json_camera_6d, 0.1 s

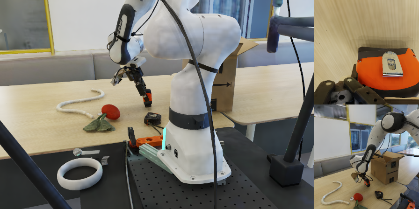R -46 -32 1345, 42 84 34, -3 -36 93, 78. Camera 489, 0 -94 -35
{"arm": {"position": [-0.046, -0.032, 1.345], "rotation": [-0.905, 0.408, 0.122, -0.034, -0.355, 0.934], "gripper": 0.078}}

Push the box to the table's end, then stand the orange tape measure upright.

{"arm": {"position": [-0.058, -0.029, 1.327], "rotation": [-0.919, 0.374, 0.121, -0.017, -0.346, 0.938], "gripper": 0.037}}
